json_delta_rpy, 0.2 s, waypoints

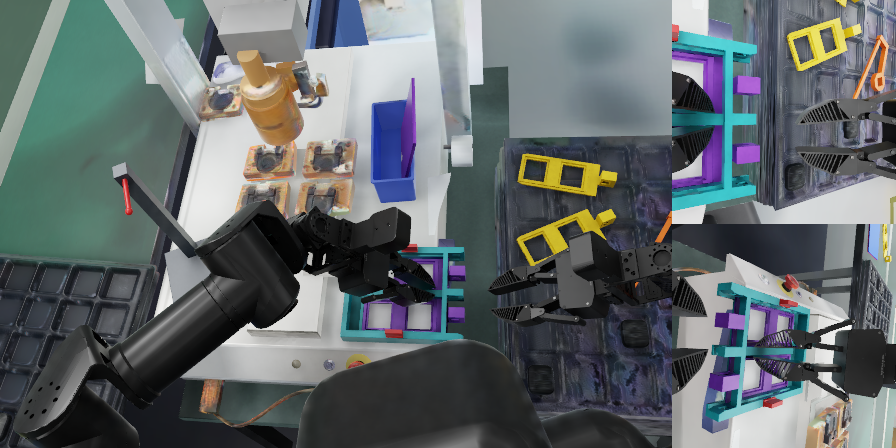R 328 -174 50, 29 82 -50, 95 -30 6, 26. L 384 -76 38, -22 -59 -77, -93 36 -1, 11. Camera -1 -9 967, 50 3 -86, -25 -95 -18

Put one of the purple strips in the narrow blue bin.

{"right": {"position": {"x": -6.5, "y": 24.0, "z": 1.1}, "rotation": {"roll": 4.9, "pitch": 1.8, "yaw": -3.4}, "grip": 0.29}, "left": {"position": {"x": 1.9, "y": 0.3, "z": -1.0}, "rotation": {"roll": 0.1, "pitch": -0.2, "yaw": 0.3}, "grip": 0.00}}
